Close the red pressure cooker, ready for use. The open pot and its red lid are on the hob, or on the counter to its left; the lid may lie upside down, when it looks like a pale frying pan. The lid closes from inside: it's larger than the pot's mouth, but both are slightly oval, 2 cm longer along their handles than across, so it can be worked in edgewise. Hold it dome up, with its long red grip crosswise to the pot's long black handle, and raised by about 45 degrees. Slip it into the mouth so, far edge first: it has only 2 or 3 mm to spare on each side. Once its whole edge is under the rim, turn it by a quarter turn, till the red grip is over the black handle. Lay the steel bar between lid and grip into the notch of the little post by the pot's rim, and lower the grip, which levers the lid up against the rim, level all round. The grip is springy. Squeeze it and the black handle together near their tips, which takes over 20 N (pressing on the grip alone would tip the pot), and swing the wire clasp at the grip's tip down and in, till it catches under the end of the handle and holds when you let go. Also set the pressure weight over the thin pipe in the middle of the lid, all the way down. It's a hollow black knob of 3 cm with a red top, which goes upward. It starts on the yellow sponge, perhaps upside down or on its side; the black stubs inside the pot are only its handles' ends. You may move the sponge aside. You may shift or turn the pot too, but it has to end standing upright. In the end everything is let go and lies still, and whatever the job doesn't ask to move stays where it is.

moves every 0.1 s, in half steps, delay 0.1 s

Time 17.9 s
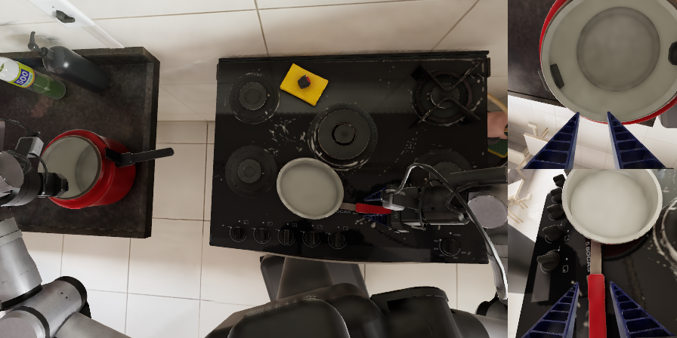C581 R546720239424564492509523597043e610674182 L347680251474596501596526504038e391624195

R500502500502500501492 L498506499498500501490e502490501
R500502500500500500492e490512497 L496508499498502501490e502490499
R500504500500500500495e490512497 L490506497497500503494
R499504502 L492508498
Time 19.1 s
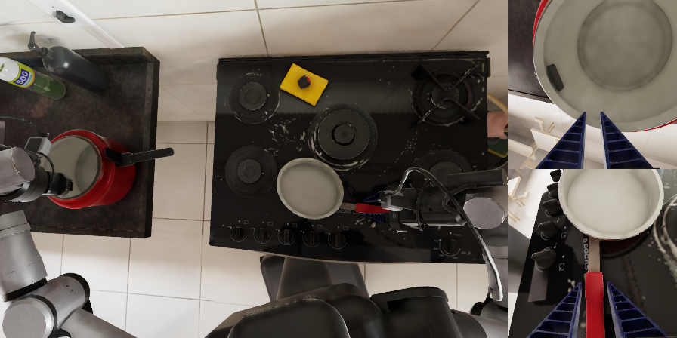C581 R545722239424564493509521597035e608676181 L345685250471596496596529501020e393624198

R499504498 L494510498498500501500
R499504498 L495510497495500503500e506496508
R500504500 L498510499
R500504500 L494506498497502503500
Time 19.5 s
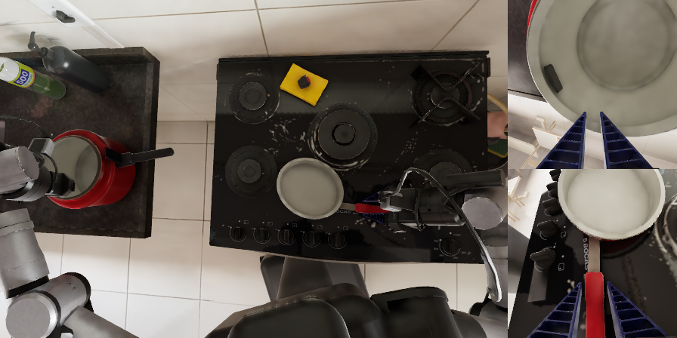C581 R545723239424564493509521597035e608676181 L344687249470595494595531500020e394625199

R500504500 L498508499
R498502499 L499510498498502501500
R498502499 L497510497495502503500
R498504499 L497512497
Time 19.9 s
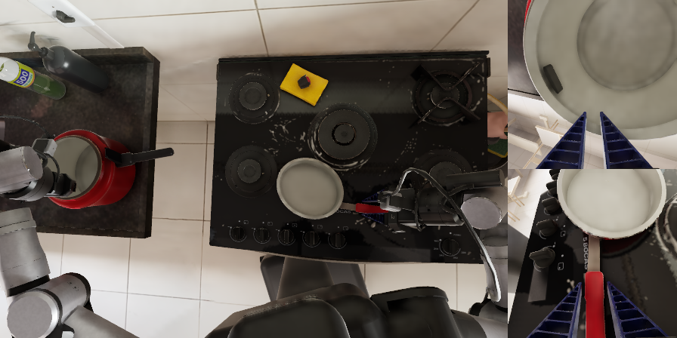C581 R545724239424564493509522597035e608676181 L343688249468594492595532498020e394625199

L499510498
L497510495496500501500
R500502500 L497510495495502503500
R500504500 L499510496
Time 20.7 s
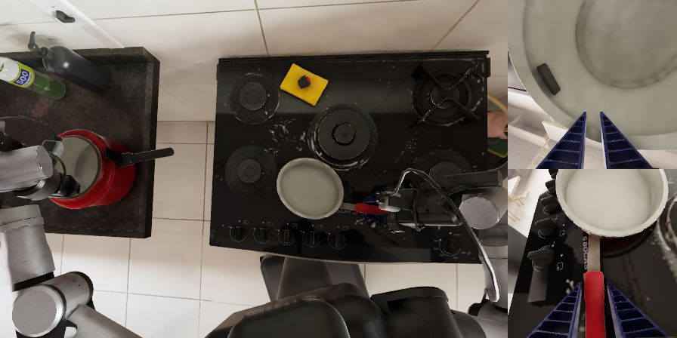C581 R545725239424564493509521597035e607677180 L343691247466593489594534494020e394626200

R501506498500500500465 Le505492503
R500504500500500500465 Le505490503
R500502500500502500476 L496496501
R500502500500502500476
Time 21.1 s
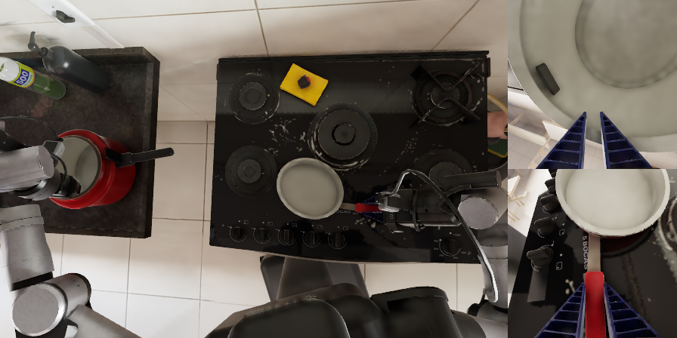C581 R545726238424564493509521597025e607677180 L342691247465593489594534494020e394625200

R501502498498500499476
R500500500500500500490 L500500500
L500500500
hold
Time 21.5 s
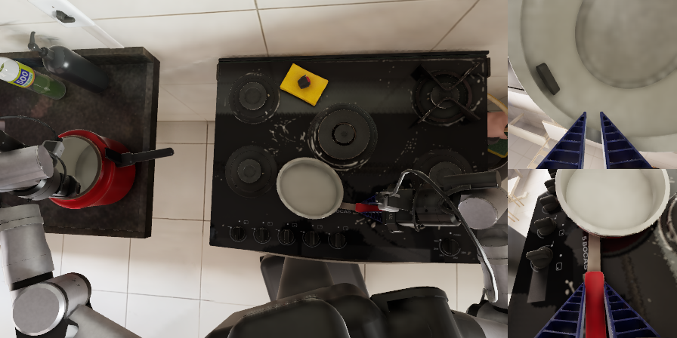C581 R544726239423564493509521597025e607677180 L343691247466593488594534494020e394625200

hold
hold
hold
R499490498502502492490 L499500498
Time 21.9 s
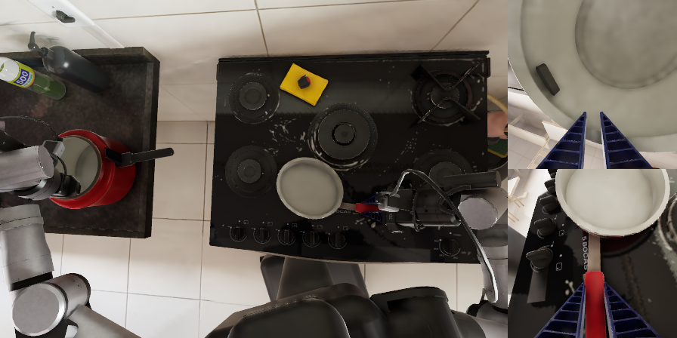C581 R544726238423564493509521597025e607677180 L343691247466593488594534494020e394625200

R495478495505504483490 L499500496
R493470494506504479490 L500500494
R493476494506502485490 L501500496
R493476496504502485490 L502500494
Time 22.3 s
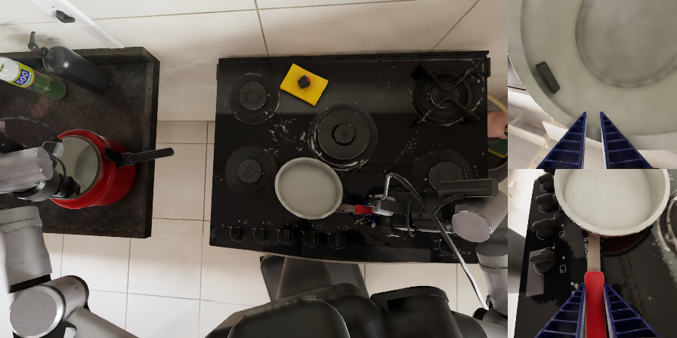C581 R544722237432573498515517597025e609674179 L342691247466593489594534494020e394625199

R491472496501504482490 L502498494
R490470497501502482490 L502498492498498499500
R492474498500500484490 L503498490
R490474499498500483490 L503498488
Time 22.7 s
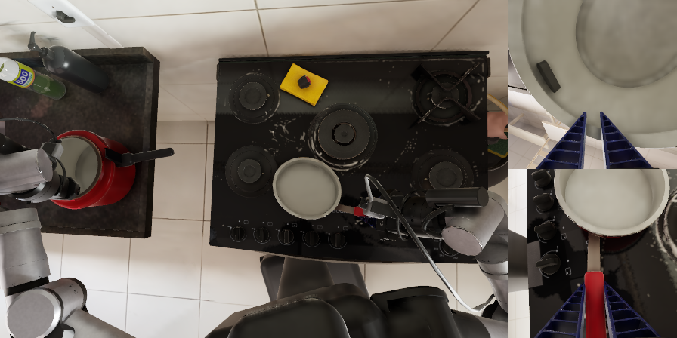C581 R542717236440580499520517596025e612670183 L343691246466593489594534495020e393624198

R488472499496500482490 L503500488498498499500
R488472499494500482490 L504500486
R488474499494500484490e521450578 L504500486498496499500
R487476501493500488490e518446573 L504500486
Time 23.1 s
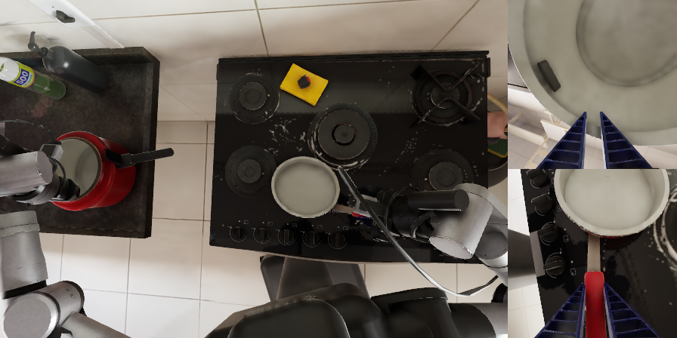C581 R540711236453588496525518595025e616664198 L343690245466593488594534497020e392623197

R488476499492502492490 L503500488
R488476499492500492490 L503500488
R489480501492500492490 L503500490
R491482502493502494490 L503500490
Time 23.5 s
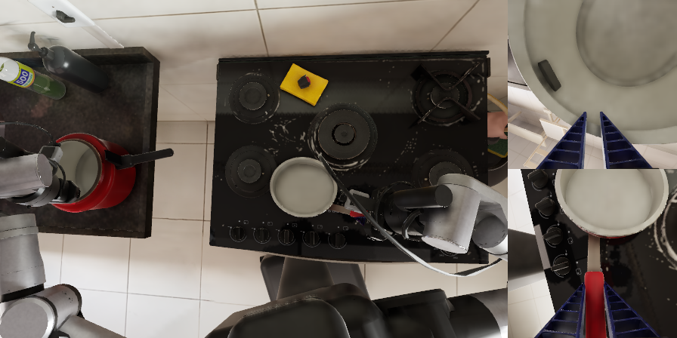C581 R539708236458590492528521594025e617656209 L344690244466593488594534497020e391623195

R491484502493502496490 L503500490498498499500e501488496
R493486502495502497490e498464531 L503502490e501488498
R493488502495502497490e499464527 L498500491
R496488501495502497490 L500500494
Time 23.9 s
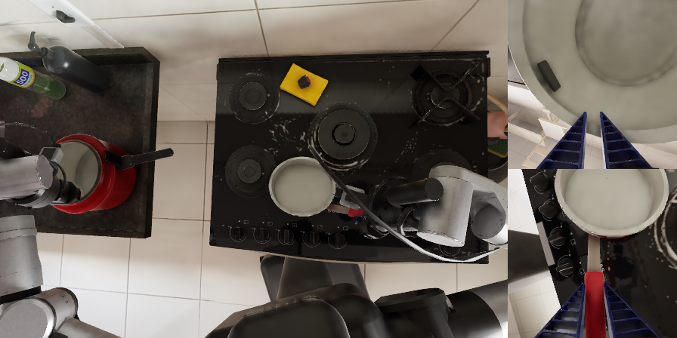C581 R537705237461591488530525592025e617650217 L344690243466593488594534497020e391621195

R493488502494502498490 L500502494
R493488502494502498490 L500502494
R493490502494502498490 L500502494
R495490503494502498490 L500500494
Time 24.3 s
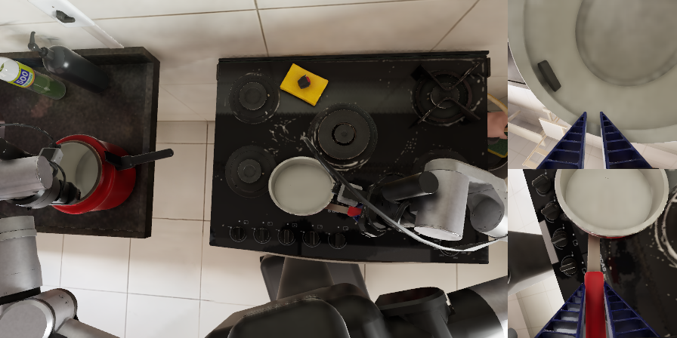C581 R537703237463592485532527591025e616646220 L344690243466593488594534497020e391621194

R495490503494502498490 L500500494500498500500
R494490500495502497490 L502500494
R494490500 L502502494
R495490503496502499490 L501502496
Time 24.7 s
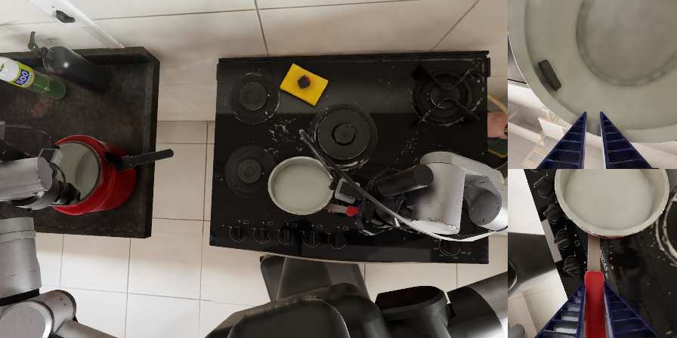C581 R536701237464592483533530589025e615643224 L344690242466593488594534498020e391621194

R495488503494502498490 L501502496
R496488501494502498490 L501500496
R496490501495502497490 L501500496
R496494499
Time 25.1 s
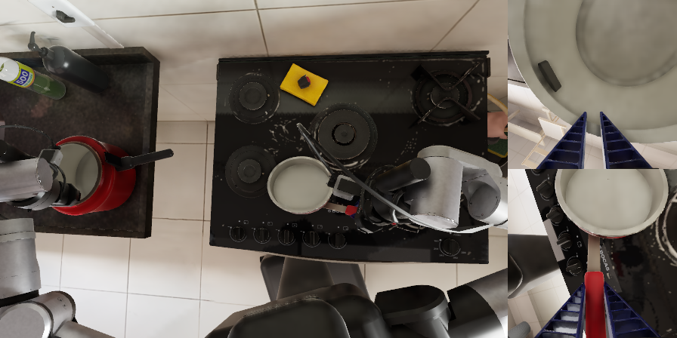C581 R535699238465592480535532588025e614641227 L344690242466593488594534498020e391621193

hold
hold
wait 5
R495490503492502498490 L502500494500498500500
R490480508486506496490 L503500488
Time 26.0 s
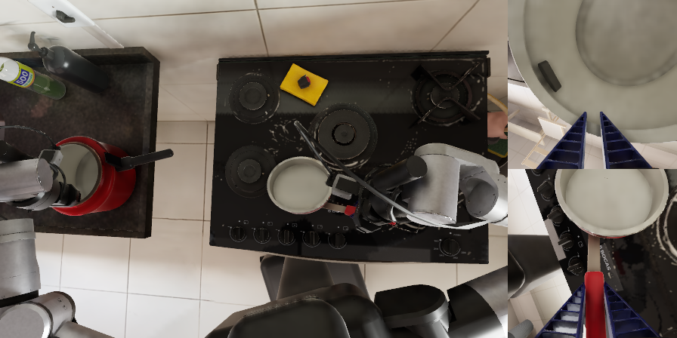C581 R534698238466591477536535586025e612640230 L344690241466593487594534499020e390621193

R486476513485508496490 L504500485498498499500
R486476513485508496490 L505500487
R486476513483508495490 L507500483500496500500
R484476512482508497490e475494531 L506500479
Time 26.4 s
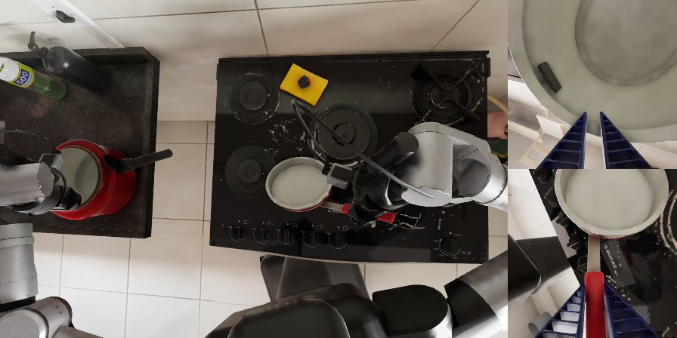C581 R532694239468590469542543580025e608640236 L345690238467593486594534501019e389620190

R484478512482510497490e478488527 L506500477500496500500
R489482512486508498490 L507500481
R488484513486508498490 L507500481500498500500
R486480515482512499490 L508500477500496500500
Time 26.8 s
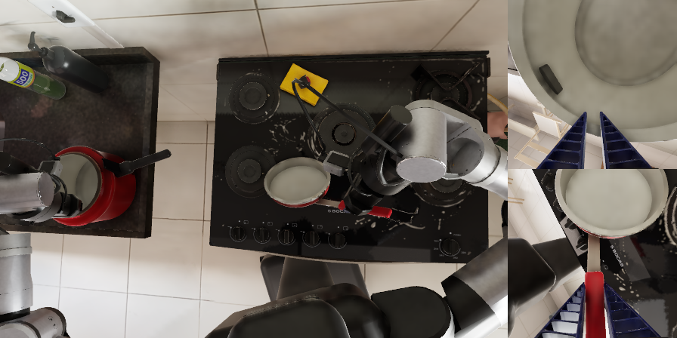C581 R529689241467586461547551572025e604639241 L346690234467593486594534504019e387619186

R483478516480512499490e480490522 L509500475
R489486512488508499490e488480513 L507500483
R490488514488510499490 L505500487500498500500
R487484517482514499490 L505500487
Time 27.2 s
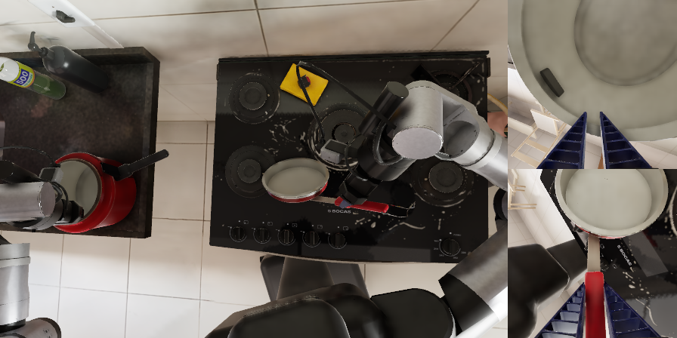C581 R527686244465581453553558562025e600639245 L347690230467593485594534506019e386618181

R485484519479514501490 L506500485
R487484519479514501490e486492513 L504502491498498499500
R487482519477516500490e487486511 L503502497
R489486520482516499490
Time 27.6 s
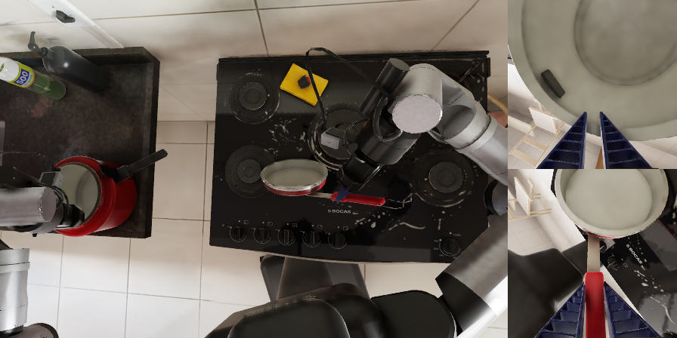C581 R524682247460573445559567546025e597639247 L348690227467593484594534507019e385617179

R490490516485512500490 L502492507502498499500
R492490514487512501490 L506484516506496500500
R492490514487512501490 L506478524508496500500
R493490513485512502490e495490505 L507476529508496500500
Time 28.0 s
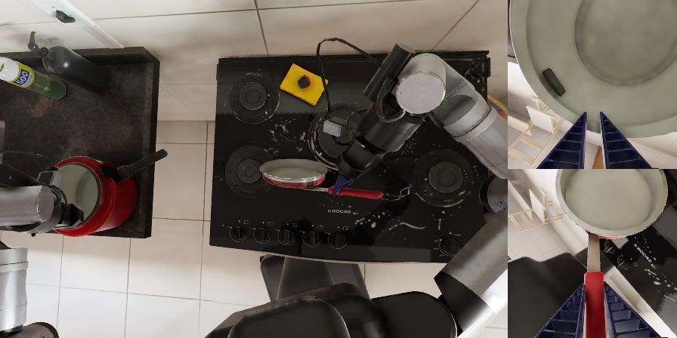C581 R523680251454566441563571531025e595639249 L349688229468594485594533510019e386617180

R494494509491506502490e497484503 L503484519506498502500
R496496509494506500490 L506482516508498502500
R493494511491508502490 L509476515508496500500e505480495
R493492511489510501490 L510470515510494501500e506478493
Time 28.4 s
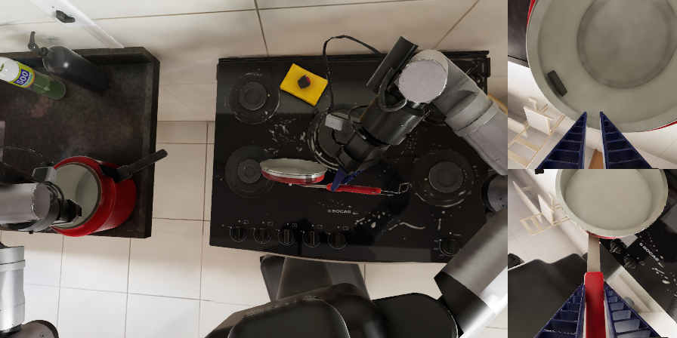C581 R522679252451562439564573524025e594638249 L350685231468594487593533514019e386616180

R493492511489510501490 L507468514510494503500
R494492509489510501490 L511470513510496501500
R494494507491506502490e498488501 L509478513508496500500
R496496507493506502490e497486503 L513484514506496500500
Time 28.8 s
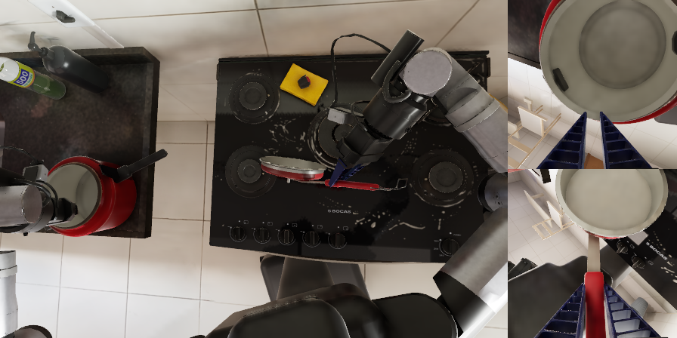C581 R520677254446557438564575513025e594639250 L352679232468594491592533520019e387612179

R496496509494508500490 L523488516507494498500
R495494511492508500490 L528488520507494498500
R495494511491508502490 L526488519505494497500
R496494509491508502490 L525486521505494497500
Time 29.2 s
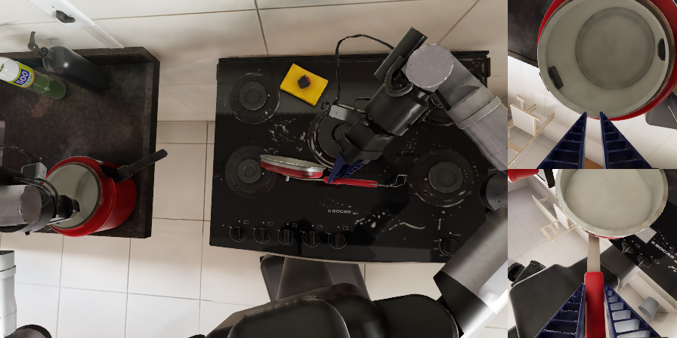C581 R520676256443554438565576506025e593638250 L356677234470595492592531526019e388612180

R496494507491508502490 L525486521507494498500
R497496505494506500490 L519490515505496497500
R497496505493506502490e498490501 L519494515505496497517
R495496505493506502490e498490501 L522496518507494498517
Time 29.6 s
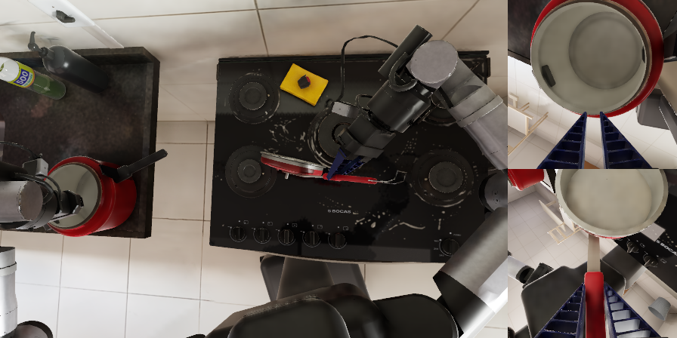C581 R519675257439549438564577497025e593638250 L361676236473596493591528531026e388611181

R496496509494506500490 L528496520507494498509
R496494509494508500490 L530496520507494498500
R496494507493508502490 L527496522505494497500
R498496508493508502490 L527498522505494497500
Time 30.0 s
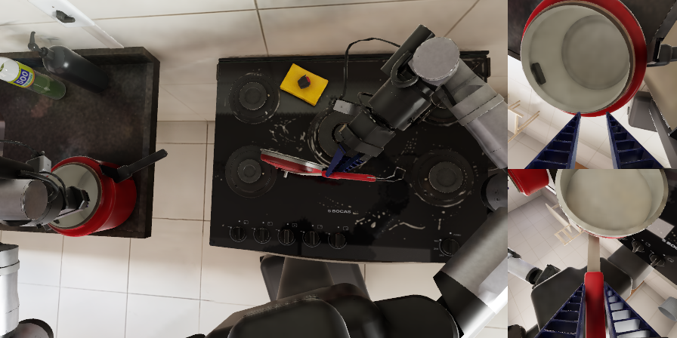C581 R519675259435546439564576490025e593637251 L366676239475597494589525537036e389611182

R496494509493506502490 L528498520507492498500
R496496507493506502490 L523496516507496498500
R497496505493506502490 L522496518507496498500
R496494507493506502490e500492500 L525498521507494498500
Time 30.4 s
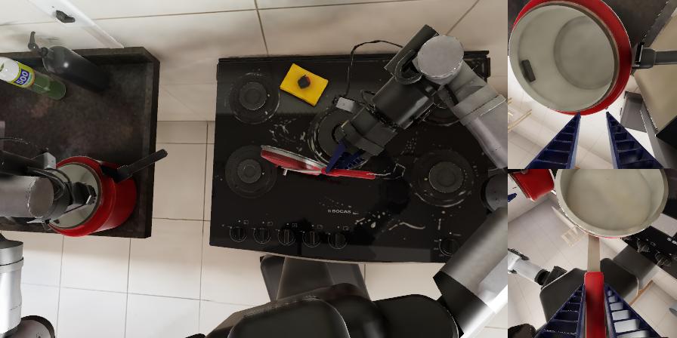C581 R518674260433543440563576485025e593638250 L370676241477597495588523542036e390610183

R496494509493506502490e499492502 L529498522505494497500
R497496510494508500490 L530498520505494497500
R497496510493508502490 L528496520507494498500
R498496508493508502490 L528498520507494498500
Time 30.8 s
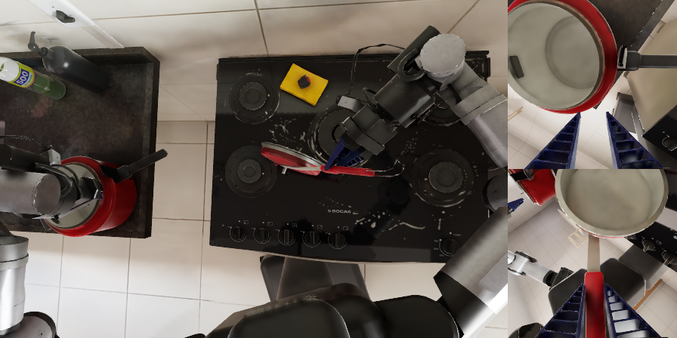C581 R518674262429540442561575477025e593638250 L376676244479598497585520548036e390610185

R498496508493506502490 L529498522507494496500
R498496506496506501490 L524498519507496498500
R497496505495506503490 L522498518505494497500
R498496506493506502490 L526500519505494497500
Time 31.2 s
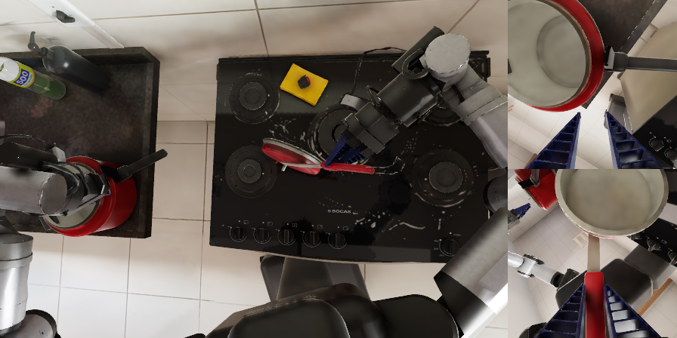C581 R518673263426537443560575471025e593638250 L381676246482598498583516553036e391610186

R498494508493506502490 L528500520507494498500
R498496508493506502490 L530502520507494498500
R498496508493508502490 L530502520505494495500
R496496507493508502490 L530500520505494495500
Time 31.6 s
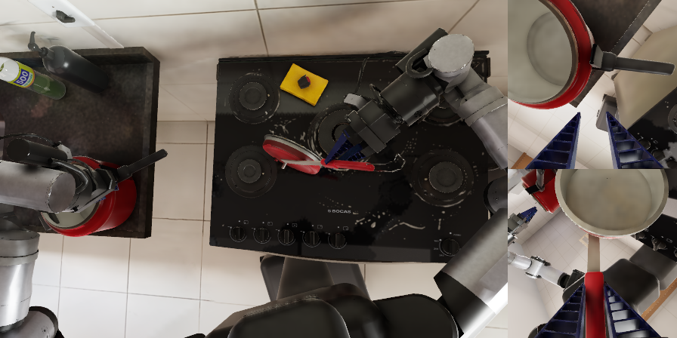C581 R518673265424534445558574465025e594639250 L386677248483599500580514558036e392610187

R498494508493508502490 L528500520505492497500
R498496506493506502490 L525502517505494497500
R500496506493506502490e503518497 L525500517505496497500
R498496508493506502490e503520495 L526498517505494497500
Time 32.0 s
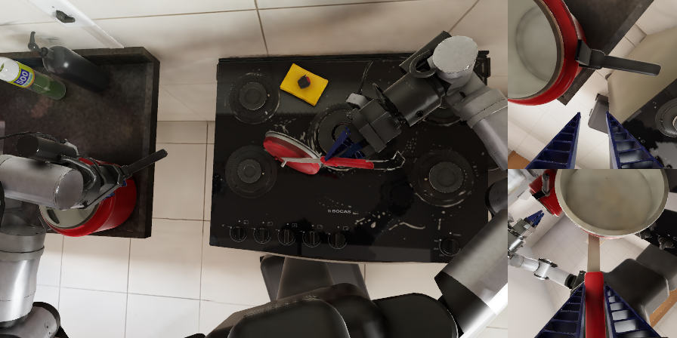C581 R517673267420531448555572458025e595640249 L391678251486599501577511563036e393610189

R498496508495506505490 L532498521505494495500
R500496508495506503490 L532498521505494495500
R500496508493508502490 L530498520505492497500
R500496508493508502490 L530498520505492497500
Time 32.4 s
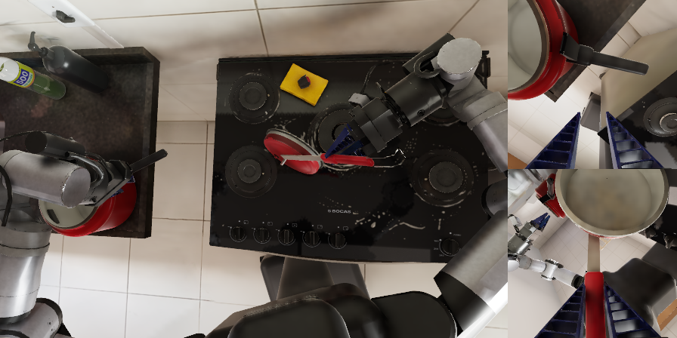C581 R518673268418527450552570452025e595643248 L397678253488599502573508568036e394610191

R500496508493508502490 L530498518505494495500
R498496506495506503490 L525498517505496497500
R500496508495506503490e503518495 L525498517505496497500
R500496508495506503490e504522493 L528498518505494497500
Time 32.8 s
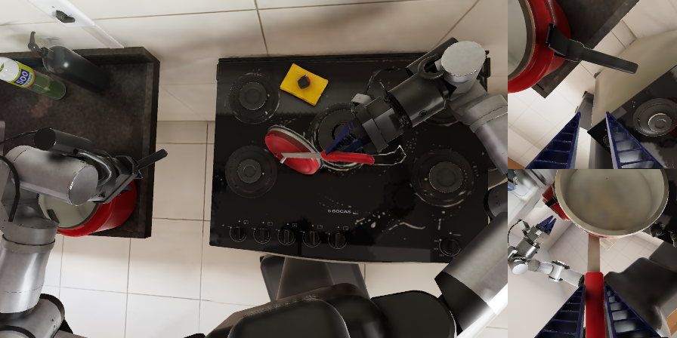C581 R518672269415525453550569447025e596643247 L401679255490599503570505571036e395610193

R500496508493506504490 L530498518503492495500
R500496508493508502490 L532498519503494495500
R500496508493508502490 L530498518505492495500
R502496507493506502490 L530498518505492497500
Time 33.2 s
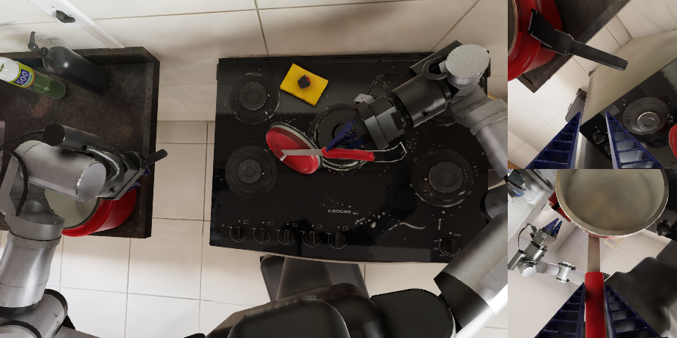C581 R518672271412521457545566440025e597646246 L407679258493600503565502576036e396610195

R500496508493506502490 L530498518503494497500
R500496506495506503490e504520493 L527498515503496497500
R500498506495506503490e504524491 L525498515503494495500
R500498506495506505490 L529498516503494495500
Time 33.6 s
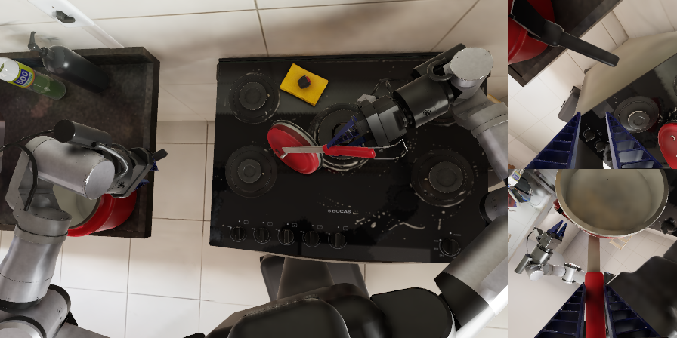C581 R518672273410518460542563435025e598648245 L412679259495600503561500579036e397610197

R502498509495506505490 L530498518503492495500
R501498511493508502490 L530498518503492495500
R499498510493508502490 L530498518503492495500
R502498509493508502490e504520491 L531498516503492495500
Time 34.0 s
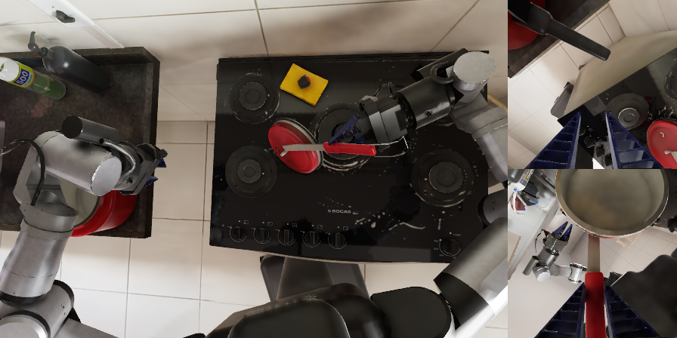C581 R519673274408515463538561430025e599651244 L418680262498600504556498583036e399610199

R502498507493506502490e503524488 L531498516502492494500
R501496504495504505490 L525498515501496496500
R502498507495506503490 L525498517503496497500
R502498509493506502490 L529498516503492495500
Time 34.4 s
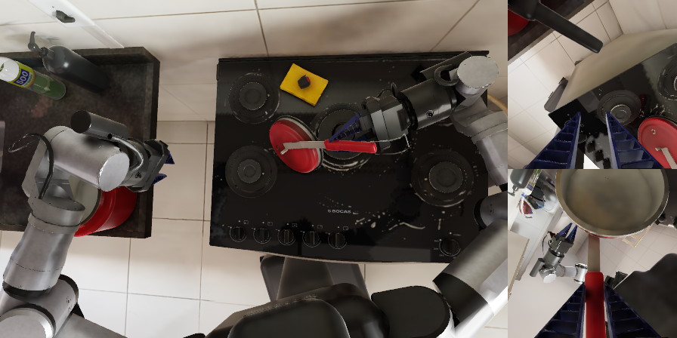C581 R519673276407512466535558426025e599653242 L422680263501600503553497585036e401610201

R502498509493506502490 L533498517502492494500
R502498509493506504490 L531498516502492494500
R504498509493508504490e501524488 L531498516502492494500
R504498509493508504490e501526488 L531500516503492495500
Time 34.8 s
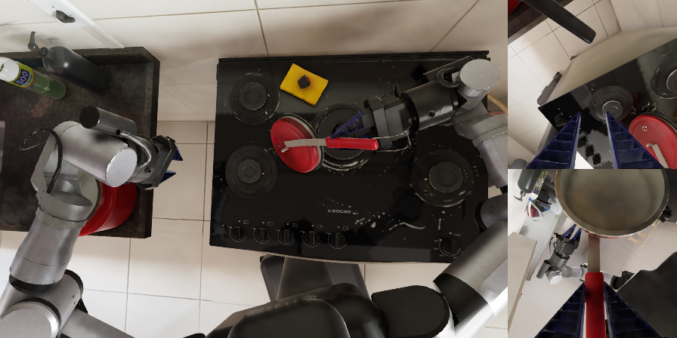C581 R520673277405510470531554422025e600655241 L427681265504600503547496588036e402611203

R504498509495506505490 L533500517503492495500
R500498506495504503490 L526498513501496496500e507512512
R502498507495506503490 L525498515501496496500e507512514
R504498509493506502490 L527502515502492494500
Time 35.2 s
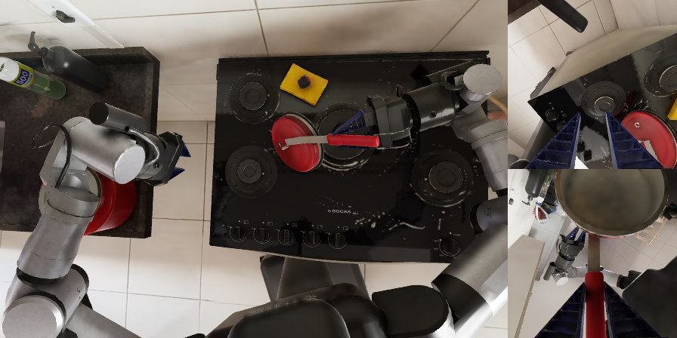C581 R521673279404506474526550418025e600658239 L433681267507600503542494591036e404612206

R504498509493506502490e498520491 L531502514502492494500
R504498509493506504490e496524491 L531500514502492494500
R504498509493506504490 L533500517502492492500
R506500510493506504490 L531500516502492492500
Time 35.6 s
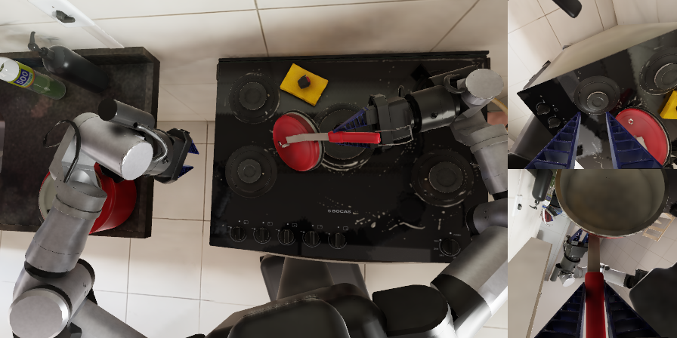C581 R521674281403504477522546414025e600661238 L439682269510599504536493593036e406613208

R503500511493506504490 L531500516500492494500
R502498509495506503490 L525498515501494496500
R504498509495504503490 L525498515501494496500
R506498510493504504490e493522494 L529498516502494494500
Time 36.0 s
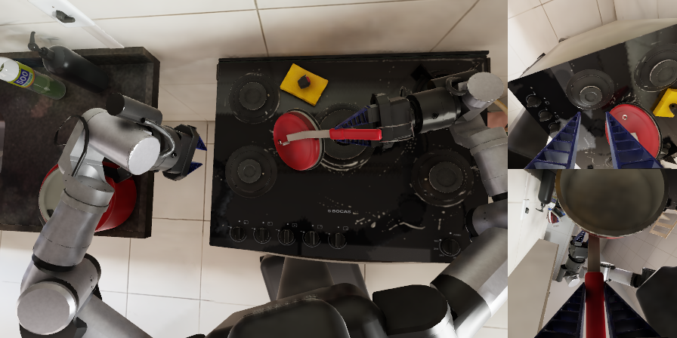C581 R522674282402502481518542411025e600662237 L443682271513599503531493595036e408614210

R503500511491506504490e494524492 L533500517502494492500
R506500510493506504490 L531500516502492492500
R506500510493506502490 L531500514502492494500
R505500512491506504490 L531500516502492494500
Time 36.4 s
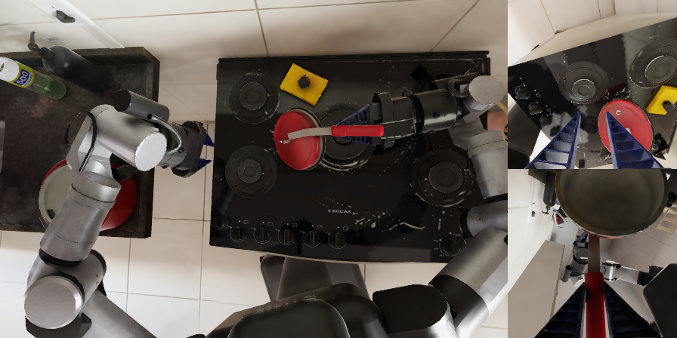C581 R523675285401499485514536408025e600665236 L449683273517598504525492597036e410615212

R505500512491504504490 L531500516502492494500
R504500509495504503490 L525498515502494494500
R504500509495504503490 L526498513502494494500
R503500511493504504490e490520497 L529500516502492494500
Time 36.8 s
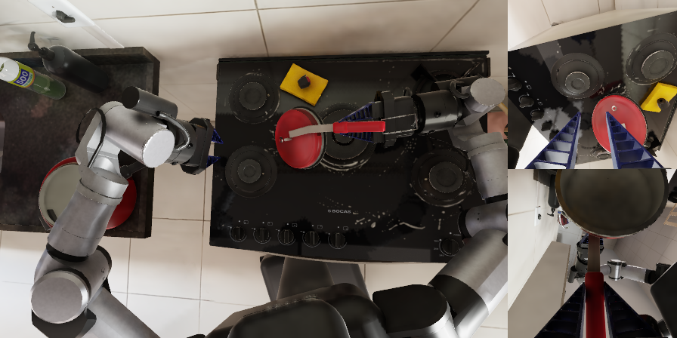C581 R524676286401497487511532406025e599666236 L454683275520598504521492598036e412615214

R505502512491504504490e486520498 L533500517502492494500
R507500512493504504490 L531500516500492492500
R507500512491504504490 L531500516500492492500e508516510
R505500514491504504490 L531500516502492494500
